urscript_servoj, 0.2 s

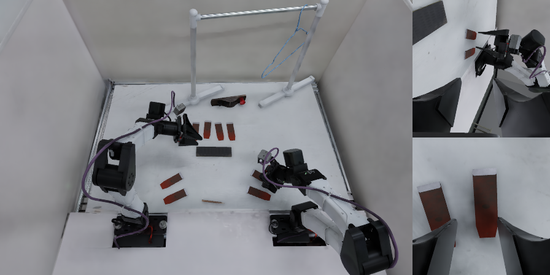R joints 14 51 20 -28 -25 -34, 174 -205 38, 35 52 -78, 82 -57 -1, 55. L joints -11 99 61 -18 64 -34, 304 85 155, 8 -93 -37, -1 -37 93, 43. Camera -162 53 978, 50 -1 -87, -1 -100 0
servoj([0.2437, 0.8871, 0.3535, -0.4805, -0.4289, -0.5915]) # right
rq_move(95) # right
servoj([-0.1875, 1.7212, 1.0582, -0.3128, 1.1112, -0.5976]) # left
rq_move(131) # left

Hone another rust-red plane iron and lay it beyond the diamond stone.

servoj([0.2325, 0.8835, 0.3276, -0.4509, -0.4426, -0.6018]) # right
rq_move(92) # right
rq_move(127) # left
